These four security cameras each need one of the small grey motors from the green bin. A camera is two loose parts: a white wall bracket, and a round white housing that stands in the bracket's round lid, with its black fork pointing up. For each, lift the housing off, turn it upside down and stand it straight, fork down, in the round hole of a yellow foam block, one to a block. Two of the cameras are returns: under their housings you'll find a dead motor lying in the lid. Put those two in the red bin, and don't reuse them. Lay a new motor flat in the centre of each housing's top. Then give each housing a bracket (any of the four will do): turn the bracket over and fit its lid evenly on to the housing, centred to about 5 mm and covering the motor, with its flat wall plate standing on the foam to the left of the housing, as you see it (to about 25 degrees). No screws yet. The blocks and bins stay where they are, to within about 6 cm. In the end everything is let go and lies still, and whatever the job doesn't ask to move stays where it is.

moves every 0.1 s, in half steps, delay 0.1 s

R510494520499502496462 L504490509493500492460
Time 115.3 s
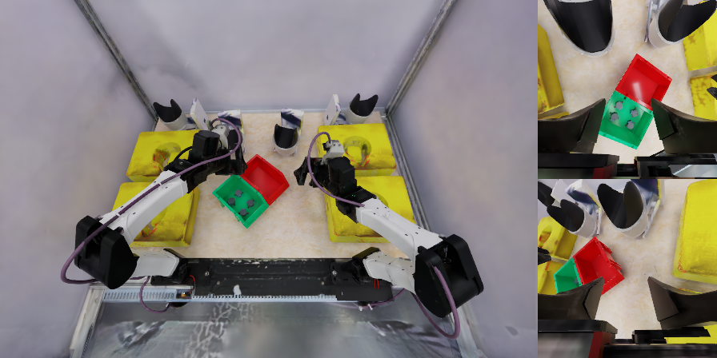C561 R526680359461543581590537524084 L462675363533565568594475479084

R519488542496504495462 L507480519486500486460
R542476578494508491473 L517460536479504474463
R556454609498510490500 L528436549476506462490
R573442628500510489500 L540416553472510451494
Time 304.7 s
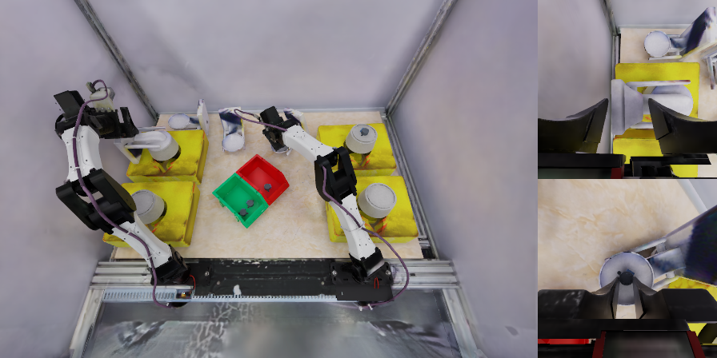C561 R505705408497580560583469546026 L362661393497564577600502502074

R501500502500500500475 L541388527518506512480
R501472502500500500475 L580410565513510510486
R501444502 L618444591507514508500
R498406490500506506490 L640482608504512505500
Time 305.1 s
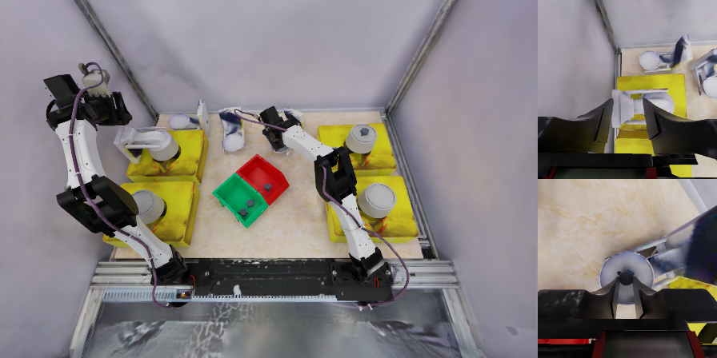C561 R505704408497581559583469546026 L369643397496554584600509499055

R491374484505510513490 L639510617501506504500
R487356456503520525490 L621532624505494502500
R482334434503528533490 L607530634512484504500
R476324417503538544490 L589544643520476501500
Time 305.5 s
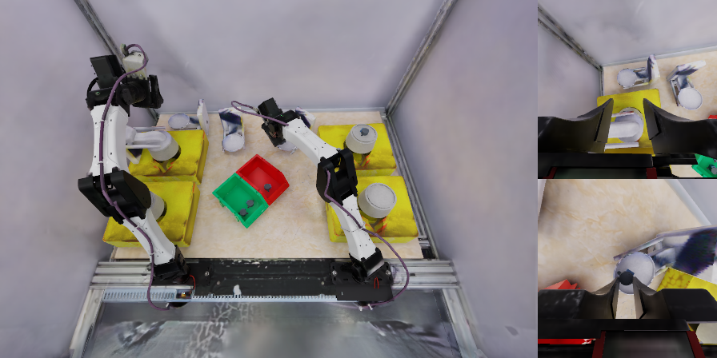C561 R504692404497582558586473544026 L395641413503552585599511490055

R471326410501546551490 L578554652525472499500
R466364404495552553490 L563576643526472494500
R461400403487556553490 L553590634524474490500
R456470410477562544490 L542600604518478491500
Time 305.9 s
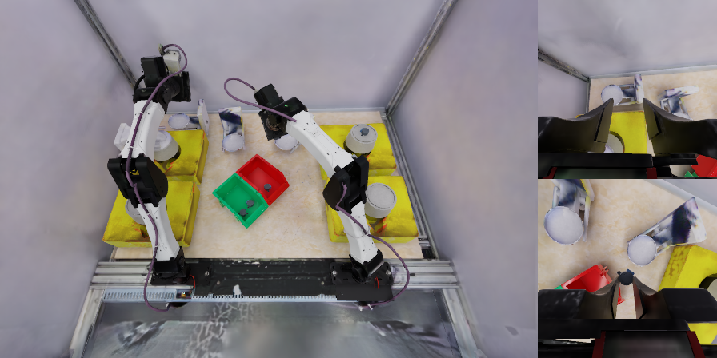C561 R499669391490580559596493526026 L412653432498547588599510497055

R450520419468568539490 L535604583512482493500
R453562431464572527490 L523584558510488494500
R457588440464574519490 L514572540509490496500
R468620452464572506490 L505552528506494498500
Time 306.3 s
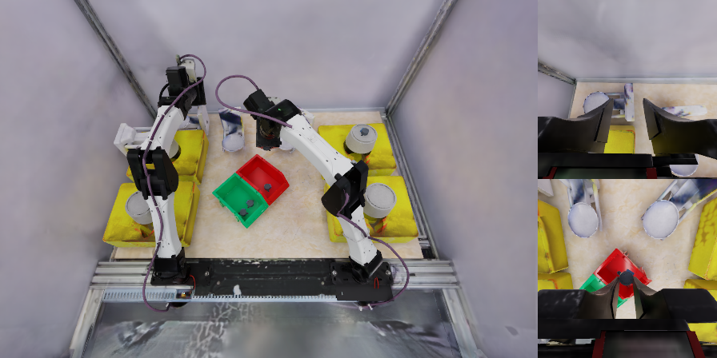C561 R490669377490586551599512499026 L418666442494544590600507504055

R479644459464570495490 L499534524506494500500
R496642467470560488490 L500522522504496500500
R507636474474552483490 L500524517
R507596491487538490490 L500530515
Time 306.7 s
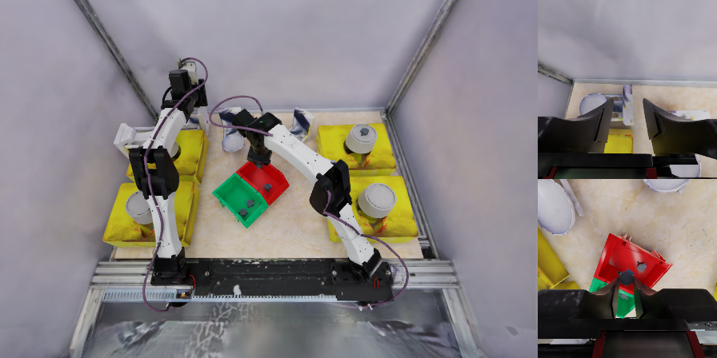C561 R485686369501593536595510469026 L418668443493541591600505505055

R503562507501526497490 L501530514
R503552514506516498490 L501530513
R501544519509510501490 L503522507
R498532522512508502490 L504504505
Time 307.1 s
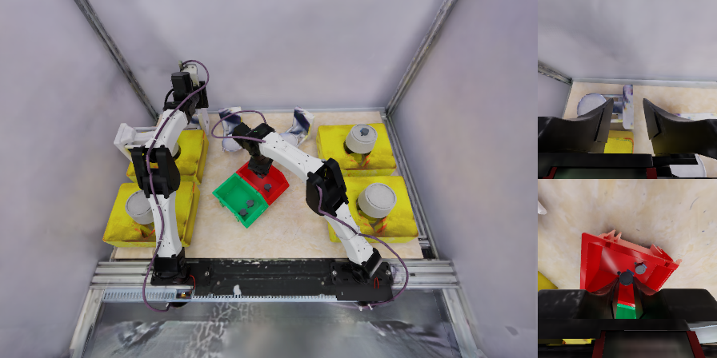C561 R485698366508595529591505458026 L418672444492542590600506506055

R500532522512506502490 L503486503
R502526521512506502490 L501482502
R502522521512504502490 L499484503
R499506520512504502490 L498486501
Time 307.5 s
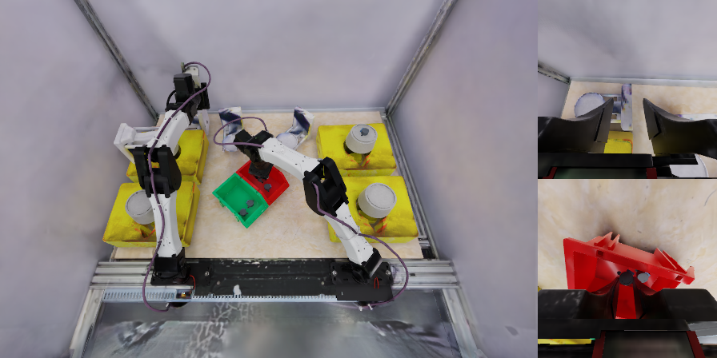C561 R485707366508596529590505457026 L418674445492543590600506506055

R498492518510504503490 L498486501
R498484518510504503490 L498488501
R501484514507504501490 L498488501
R503484514507504501490 L498490501
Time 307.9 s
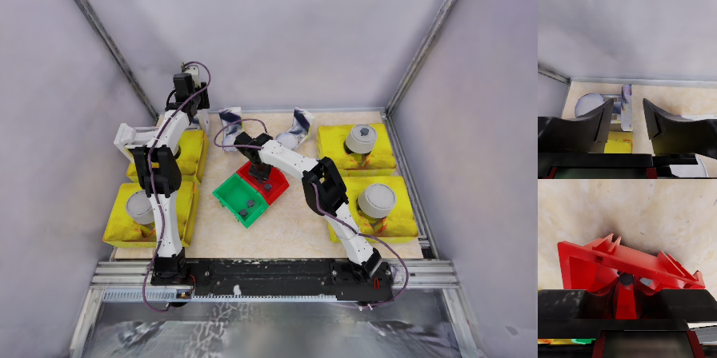C561 R484708367507595530590507457026 L418673445492542590600506506055

R504484511506504500490 L499494498
R504484511506504500490
R504484511506502500490
R504486511506502500490
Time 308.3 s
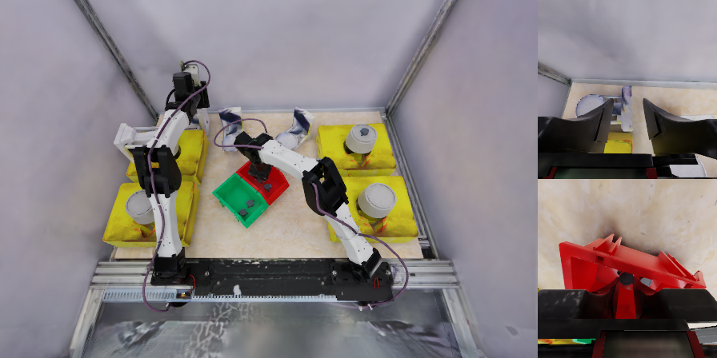C561 R484708367507595530590507457026 L418672445492541591600506506055

R504488509
R503492507
R502498506
R503502503
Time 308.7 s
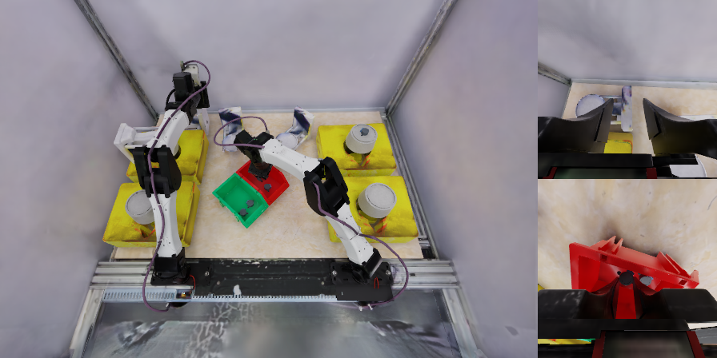C561 R485706368507594532590508456026 L418672445492541591600506506055

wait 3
R499504498
R499504498
R499504498
R501504497
R502504499
hold
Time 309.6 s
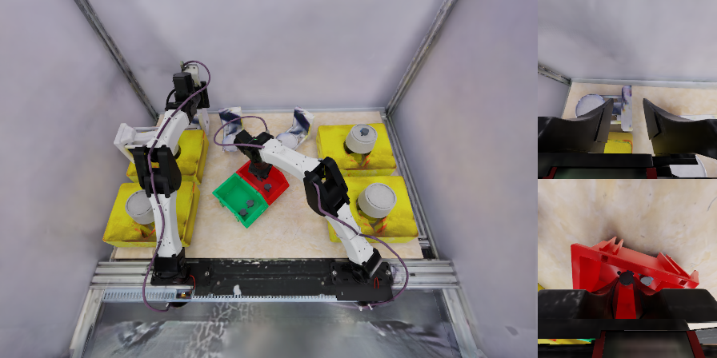C561 R485706368507594533590509456026 L418672445492542591600506506055

R501504497
R501504497 L500496500
R501504497 L500494500
R501504497 L500496500
R501504497 L500494500
L500494500
L500494500
L500494500
L500494500
L500494500
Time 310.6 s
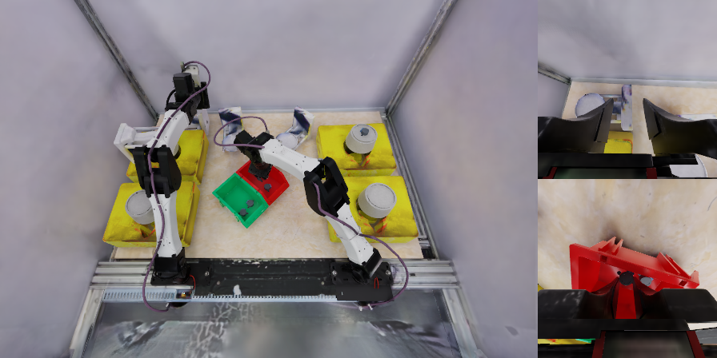C561 R485706368507594533590509456026 L418673445492542590600506506055

hold
hold
hold
hold
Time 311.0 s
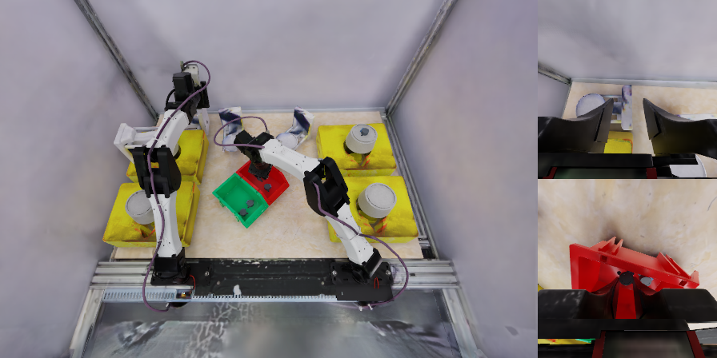C561 R485706368507594533590509456026 L418672445492542590600506506055

R499500498500500500514 L490506502501502497500
R500500500500500500513 L478510500500502494500
R500474500500500500512 L481522501500502494500
R500446500 L483530500501502493500
R501426497497500499500 L488540503
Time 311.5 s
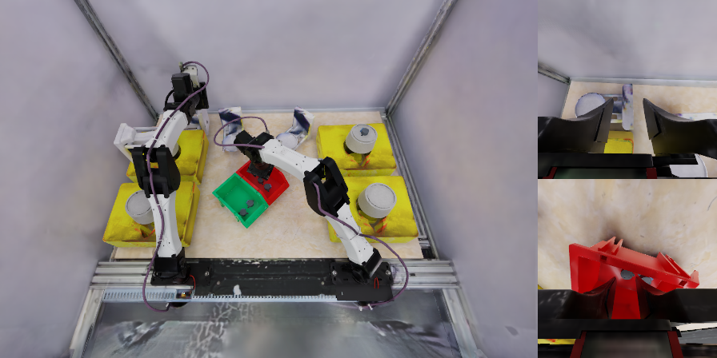C561 R485706368507594533590508456038 L417674444493543590600505506055

R500412500497500497500 L498542505
R504392505504500511540 L502538510506502498500
R510386504510500524540 L501536513506502498500
R510396498517500536532 L500532511506502498500
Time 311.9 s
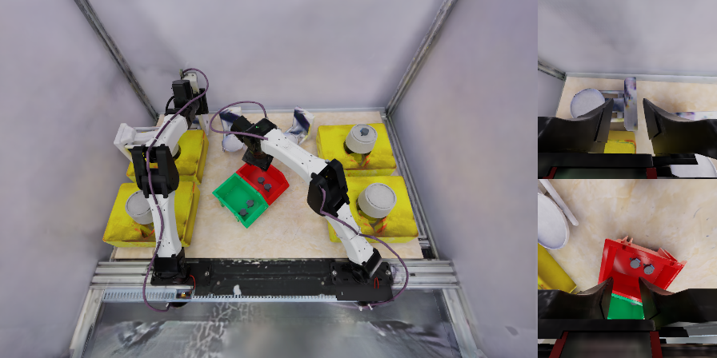C561 R483690370502593537589515457063 L416680443493544590600504506055

R499374503531500550506 L502534510
R484372515543502560500 L506532509
R470382523551504564500 L512526508502500499500
R472412528551510564500 L509524507
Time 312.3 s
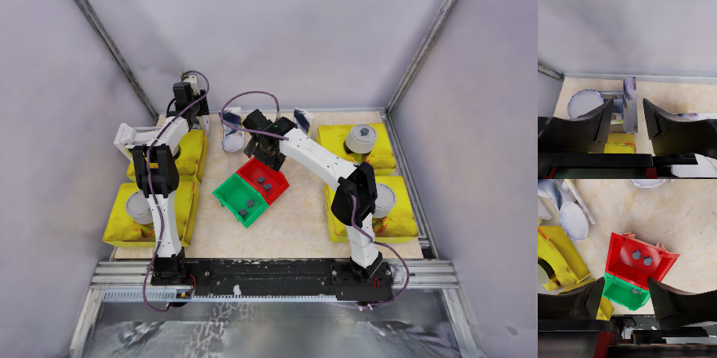C561 R487675367487587547584535459081 L416681444493542590600503506055

R478430532551516564500 L507526506
R481434527550518566500 L501530504
R480422525553518569500 L503528503
R484406524556518575500 L503528503
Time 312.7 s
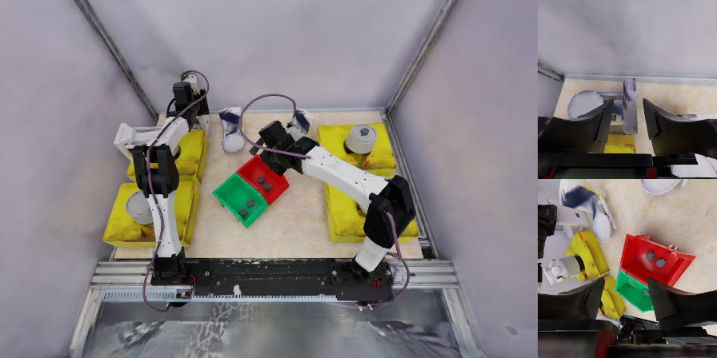C561 R488670365471572564570561463081 L416681444493541591600503506055

R487394520555518577500 L502528506
R497380519553520580500 L504526505
R505370517554520582500 L503524503
R510360515552518581500 L503526503
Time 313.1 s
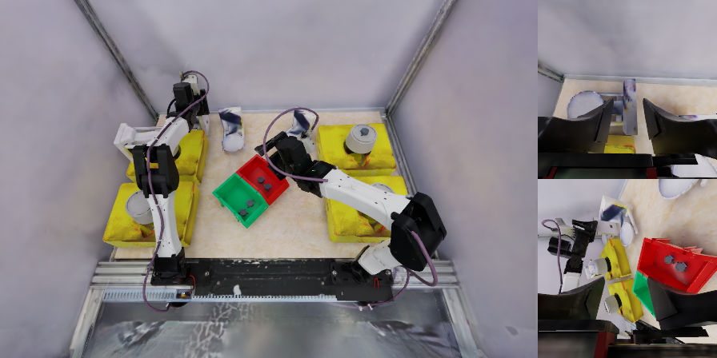C561 R490663364459546579545585473081 L416681445493540591600503506055

R514354514551514579500 L503528501
R503362518545510568500 L503526501
R497376520538506558500 L502522499
R488404529528504543500 L502512499
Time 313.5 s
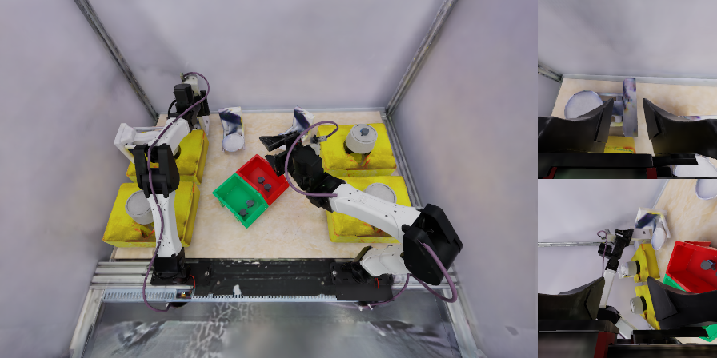C561 R492649365455517588515598489081 L416683445493541591600502506055

R482430531520504529500
R485460527511502517500
R486472525509502512500
R490466517508500510500
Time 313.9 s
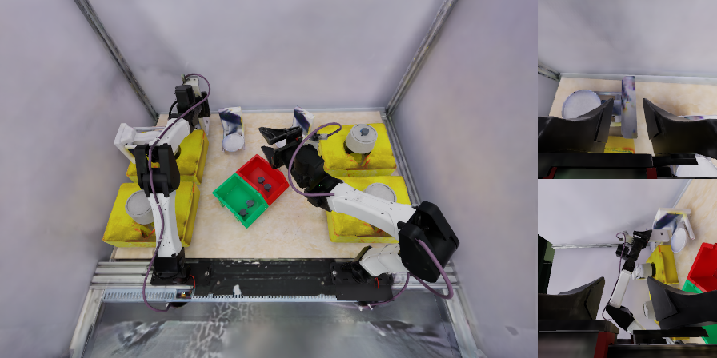C561 R491642367455506589503600495081 L416684445494542591600503506055

R491462516511500511500
R491466516508500510500
R491466516508500510500
R493472514507500508500
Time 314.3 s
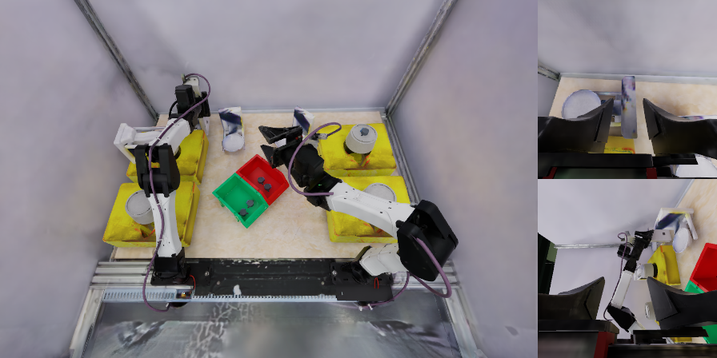C561 R490641367455504589501600497081 L416684445494542591600503506055

R495482509506500504500
R496492501
hold
hold
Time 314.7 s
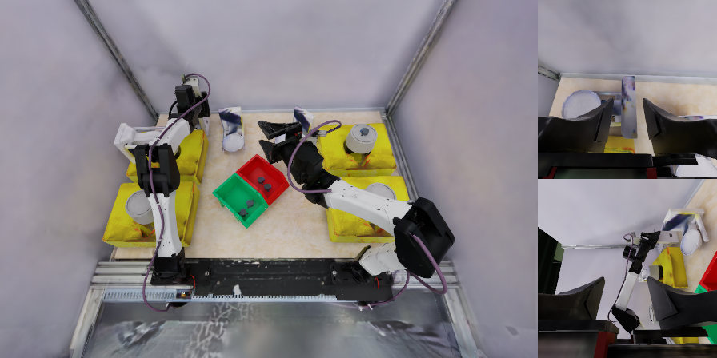C561 R490638369456500590498600499081 L416684445494542591600503506055

hold
hold
L500496500501500502460
L500496500501500502460
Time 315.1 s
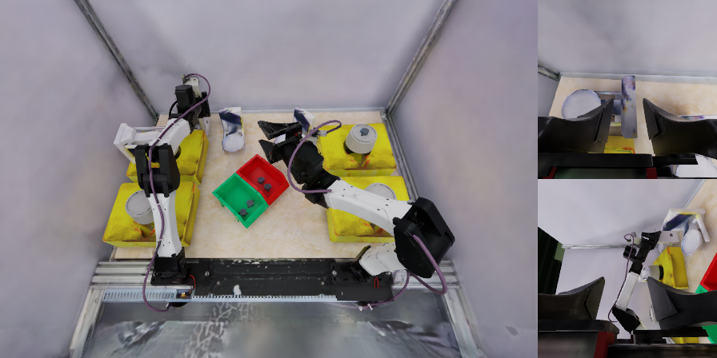C561 R490638369456499590498600500081 L416685445494542590600503506049

L500496500501500502460
L500496500500500500477
L500496500500500500477
L500496500500500500477
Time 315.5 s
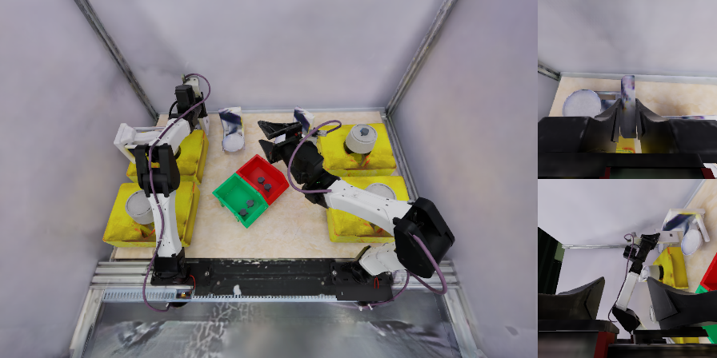C561 R490638369456499590498600500081 L416685445493542590600503506024

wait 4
L500458500503500501490
L500420500504500500490
L500390500
L501360502509500501490
L516320491516502498490
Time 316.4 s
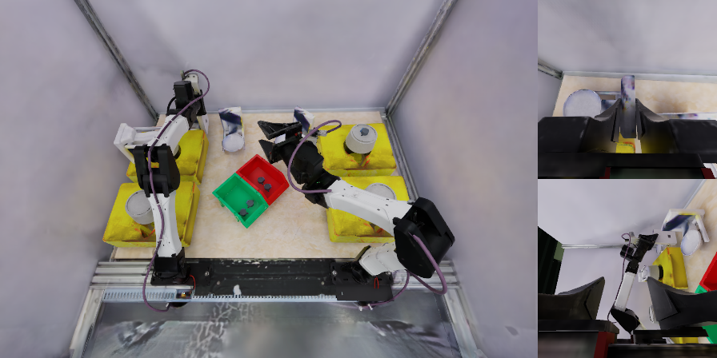C561 R490638369456499590499600500081 L416680444493545589600503506024

L529296476521506494490
L542304453521508487490
L548302436523508482490
L546280428533508476490
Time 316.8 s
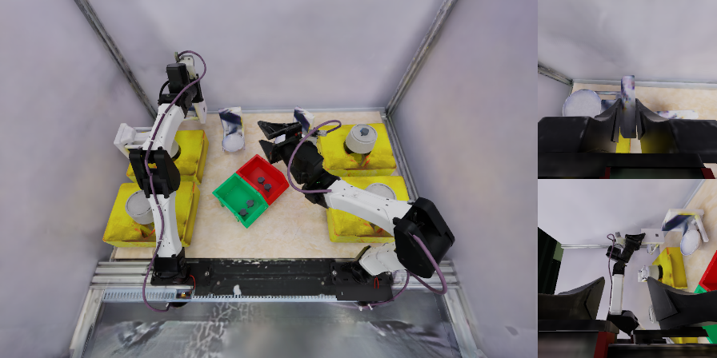C561 R490638369456500590499600500081 L420661442495543590600501505024

L544260427545508471490
L541260419551508465490
L538274412549510461490
L529298406546510454490
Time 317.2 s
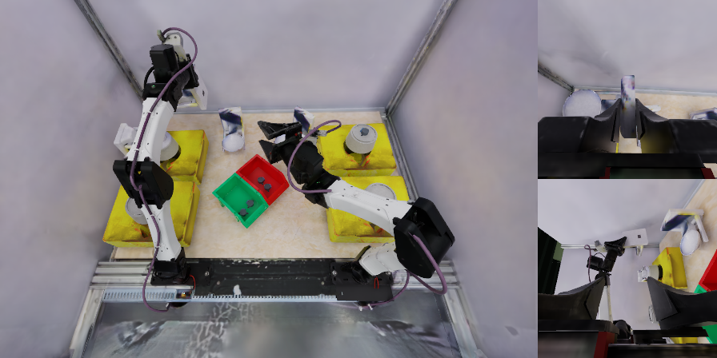C561 R490638369456500590499600500081 L425632431501529596599489502024

L523310407546510447490
L517332407543512435490
L510346406542514427490
L509376415536520419490
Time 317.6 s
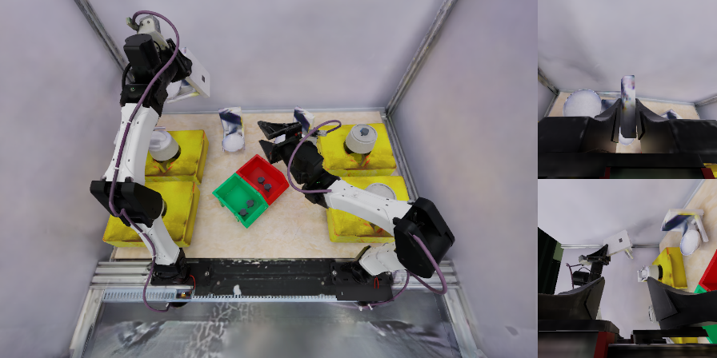C561 R490638369456500590499600500081 L430610417509514599594466496024

L506402422531522415490
L510442440520526410490
L519476451513532409490
L530510458504538412490
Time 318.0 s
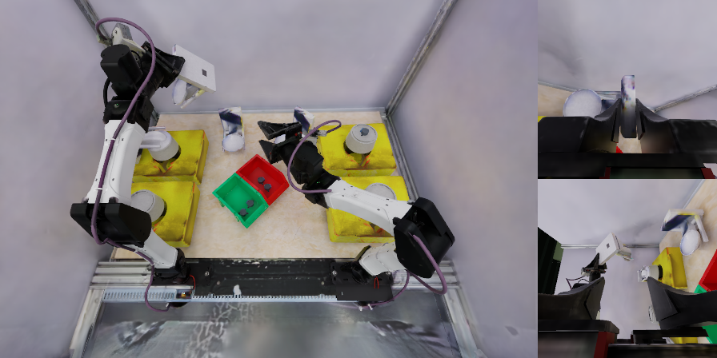C561 R490638369456500590499600500081 L429604406517503599574433490024

L536530460498540415490
L550538452492544421490
L559538442490548426490
L576528427491550435490
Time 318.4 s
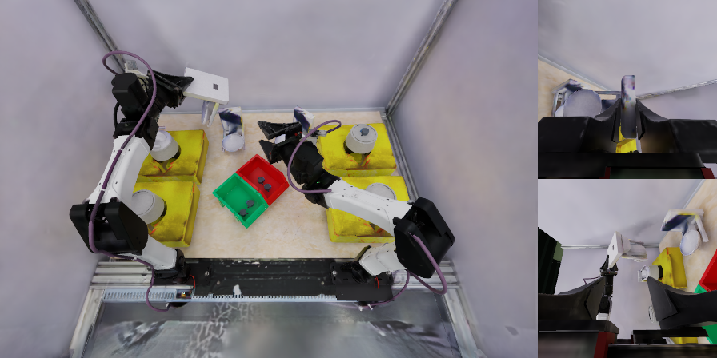C561 R490638369456500590499600500081 L434620403531507595540409493024

L587520416492552443490
L585510417495548455490
L577504422496544463490
L561496437500536474490
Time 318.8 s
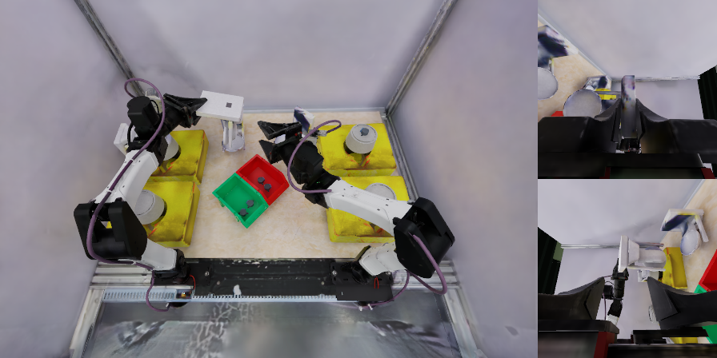C561 R490638369456500590499600500081 L444633394550509586514401502024

L543494451503526480490
L523482467507516486490
L514474475512512491490
L509466479513508495490
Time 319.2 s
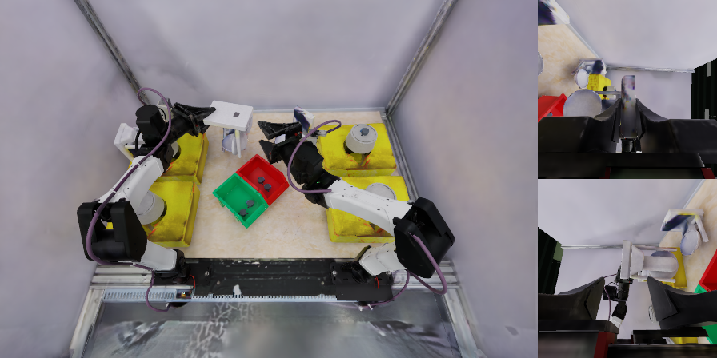C561 R490638369456500590499600500081 L450637389559509580505400507024

L508468482514508497490
L506470483512506497490
L506470483512506497490
L505472485512504497490
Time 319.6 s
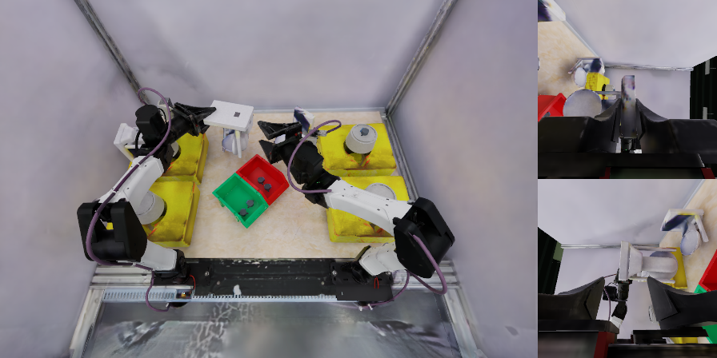C561 R490638369456500590499600500081 L450636388561507579504400506024

L504480488509504496490
L502492495
L501504502
L498508505
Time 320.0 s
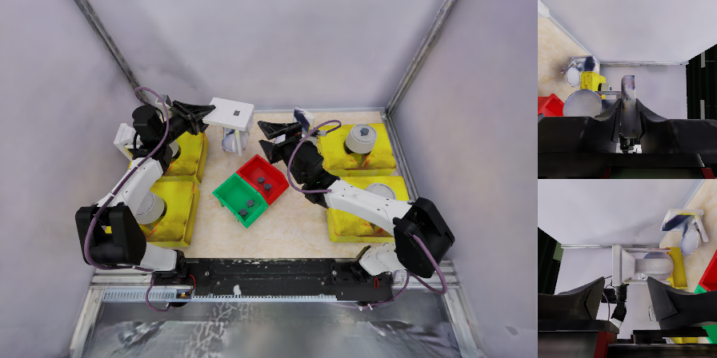C561 R490638369456500590499600500081 L451632386563502578503400500024

L498510505
L498510505
L498510505
L498510505
L498510505
L498508505
L498508505
L498508505
L498508505
L498508505
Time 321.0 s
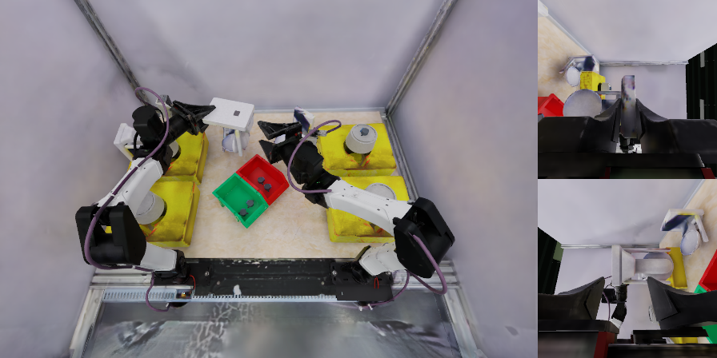C561 R490638369456500590499600500081 L451632386563502578502400500024

L499504503
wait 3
R490498513499502503500
R482494524498502505500
R470494538498502505500
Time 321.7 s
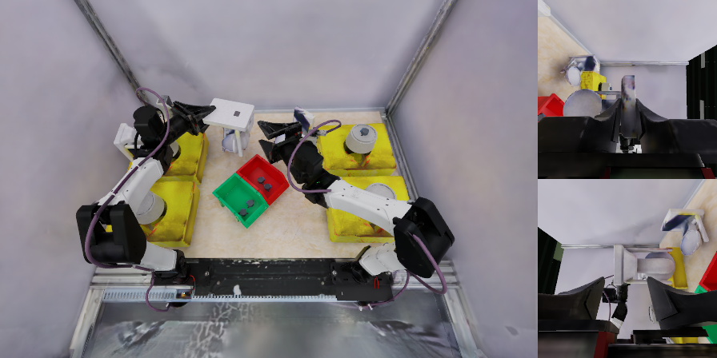C561 R489637370456499590499600500081 L451633387563502578502400501024

R467500541
R473506535
R479504528
R484502524
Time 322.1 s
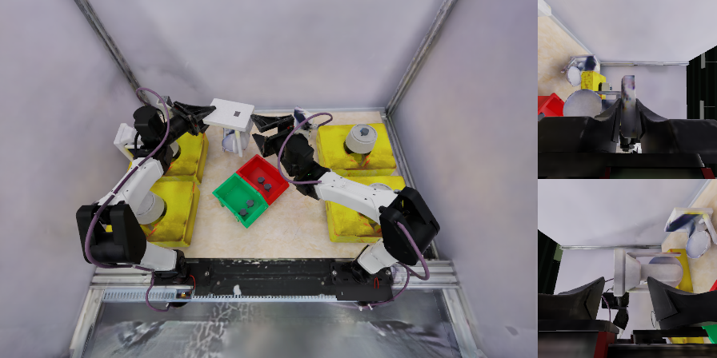C561 R484637375456500590498600500081 L451633387563503578502400501024

R483498522
R485502521
R488506518
R490508517
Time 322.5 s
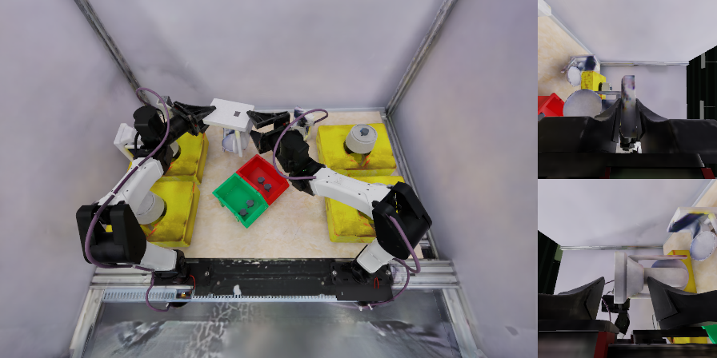C561 R481636378456499590497600500081 L451633387563503578502400501024

R490506517
R490506517
R493508514
R497510508
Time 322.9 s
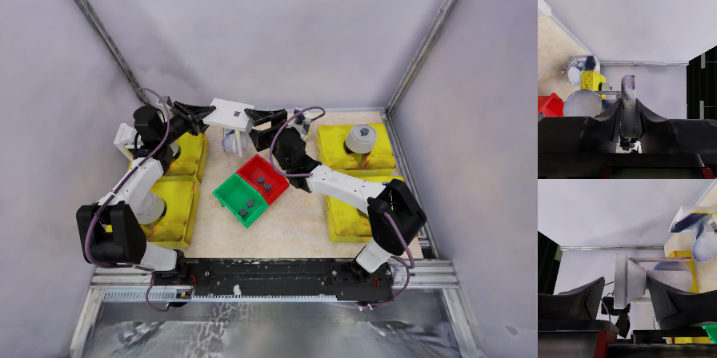C561 R479636380456498590497600501081 L451633387563503578502400501024

R500510506
R500510504
R500510504
R500510504
R500508504
R501508504
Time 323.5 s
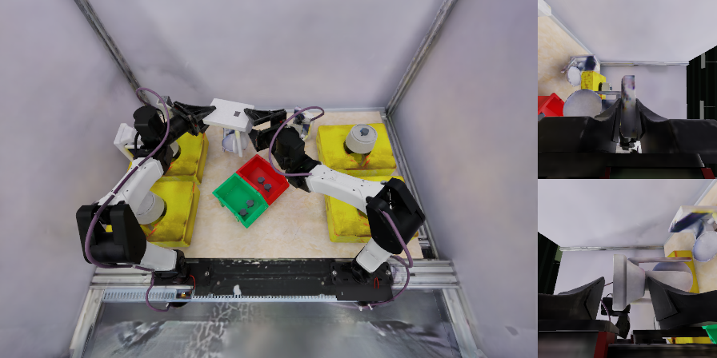C561 R479636380456499590497600500081 L451633387563503578502400501024

R501502504
hold
hold
R503500501500500500460
